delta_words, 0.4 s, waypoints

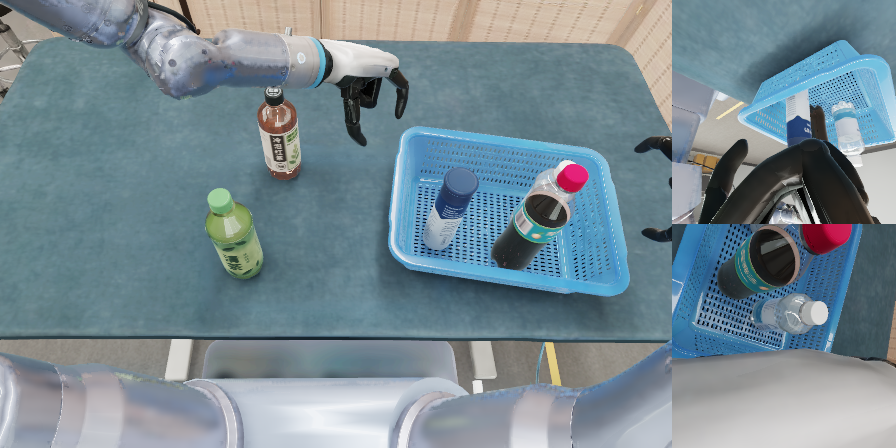R 404 450 315, -30 83 48, -14 -53 83, 96, tips -16 77 132, -24 158 132, -27 83 82, -42 84 70, -57 82 62. L 68 461 434, 44 77 -45, 72 0 70, 68, tips 19 85 127, 34 143 135, 32 80 79, 45 82 66, 61 82 59. Camera 666, 1 86 51, 100 -1 0

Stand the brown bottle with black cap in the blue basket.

L left 139 up 15 away 80 tipnear 3 ccw 5 tipright 3 close 2t500500500i500500500
